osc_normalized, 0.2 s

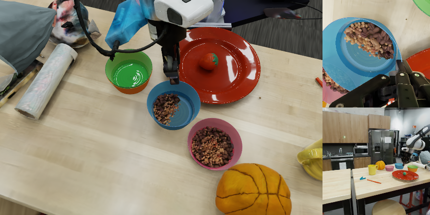R 473 -137 83, 27 13 -95, -96 6 -26, 2. Camera 779 -169 540, -45 0 -89, 0 100 0

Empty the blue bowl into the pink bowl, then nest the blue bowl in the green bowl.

[0.001, -0.003, 0.072, 0.000, 0.000, 0.000, 0.99]
